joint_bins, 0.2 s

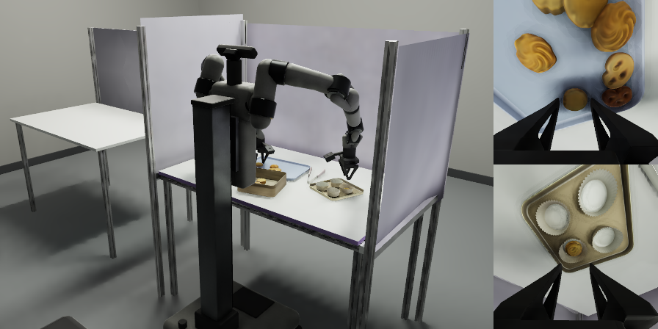R joints -70 56 -94 -79 -21 -21 -44, 434 -311 78, 1 0 -100, 73 69 1, 46. L joints -65 40 -95 -83 0 18 -45, 450 196 22, -1 1 -100, -95 32 1, 52. Torso joints 640. Base. Camera -1315 -1146 819, 73 59 -34, 63 -78 0

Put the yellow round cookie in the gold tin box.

126 129 128 126 129 127 126 131 129 127 128 129 128 128 128 152 128 128 128 128
